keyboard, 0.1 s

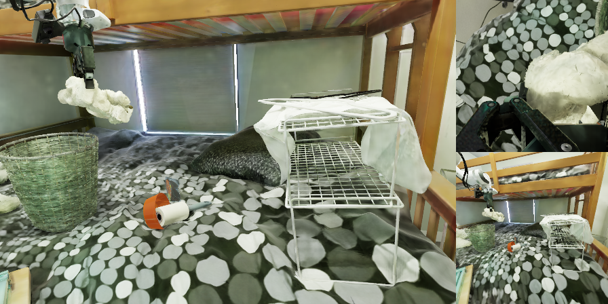R -388 43 798, 12 95 -29, -62 30 72, 66. Camera 492, -1 29 96, 100 5 0

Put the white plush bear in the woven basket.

> a14 f2 w2 k1 q1 j1 x40
